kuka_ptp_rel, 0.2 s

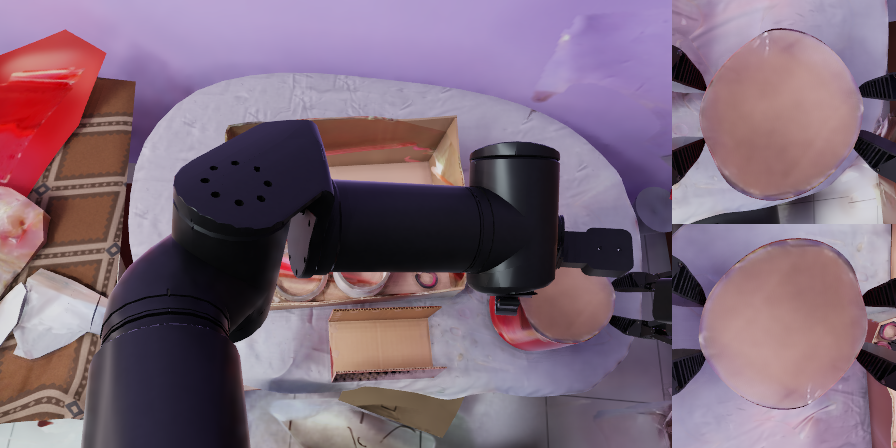R joints 27 -50 4 -125 26 29 56, 304 -291 98, 27 27 -92, 96 -18 22, 35. L joints -69 8 -100 -92 43 59 -21, 330 -128 94, -5 -32 -95, -99 16 0, 38. Camera 156 193 850, 34 -10 -94, -4 -99 10

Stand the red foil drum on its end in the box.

R: PTP_REL {A1 -0.05, A2 0.16, A3 -0.01, A4 0.02, A5 0.01, A6 0.27, A7 0.03}
L: PTP_REL {A1 0.04, A2 -0.08, A3 0.03, A4 0.08, A5 -0.02, A6 0.02, A7 0.04}
L: GRIP(35.8)
